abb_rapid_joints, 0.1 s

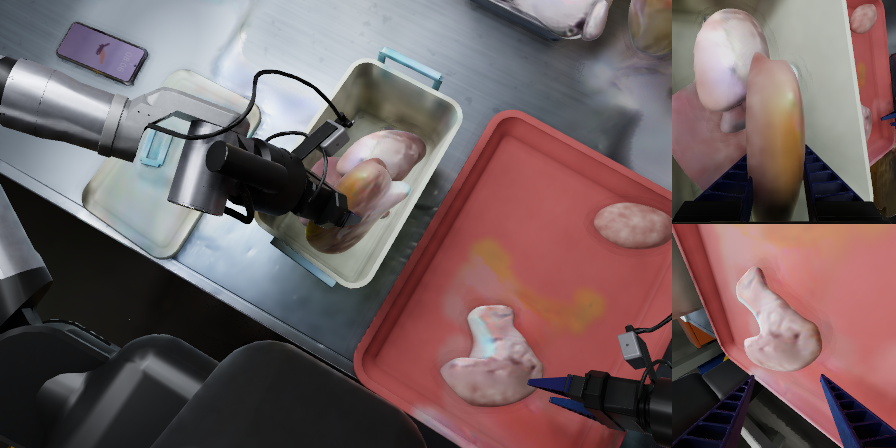R joints -23 -80 25 -80 -120 91 -96, 247 -342 77, -18 61 -77, -5 -79 -62, 75. L joints -91 80 -95 -131 74 29 17, 341 64 128, 29 -55 -78, -22 -83 51, 42. Camera 176 -3 914, 17 10 -98, 49 -87 0
T_ROB_R: MoveAbsJ [-23.1,-79.8,24.9,-79.8,-120.1,91.2,-95.6], vmax, fine, tool0;
T_ROB_R: g_MoveTo 74.7;
T_ROB_L: MoveAbsJ [-91.2,80.4,-94.7,-130.6,73.9,28.6,17.1], vmax, fine, tool0;
T_ROB_L: g_MoveTo 42.3;

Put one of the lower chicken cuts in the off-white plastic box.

T_ROB_R: MoveAbsJ [-23.3,-79.9,25.2,-79.8,-120.3,91.0,-95.7], vmax, fine, tool0;
T_ROB_R: g_MoveTo 75.2;
T_ROB_L: MoveAbsJ [-90.9,80.2,-95.0,-130.4,73.9,29.0,16.7], vmax, fine, tool0;
T_ROB_L: g_MoveTo 0.0;
